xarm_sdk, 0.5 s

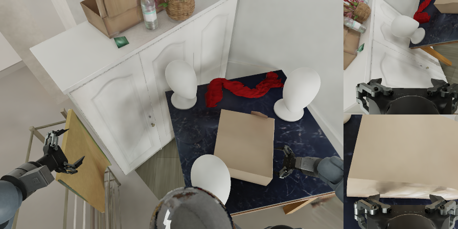R 363 -468 66, 56 31 -77, 81 -43 41, 103. L 408 309 472, 75 -32 -57, -65 -23 -73, 103. Camera -8 8 1117, 58 -4 -82, -17 -98 -8
right.set_servo_cartesian([363.2, -468.5, 65.9, 152.0, -29.1, 76.6])
right.set_gripper_position(850)
left.set_servo_cartesian([407.6, 308.9, 471.7, -128.4, -22.3, -96.1])
left.set_gripper_position(850)

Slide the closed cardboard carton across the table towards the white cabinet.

right.set_servo_cartesian([389.9, -471.3, 63.9, 151.9, -30.4, 76.9])
left.set_servo_cartesian([407.6, 308.8, 471.8, -128.3, -22.3, -96.2])
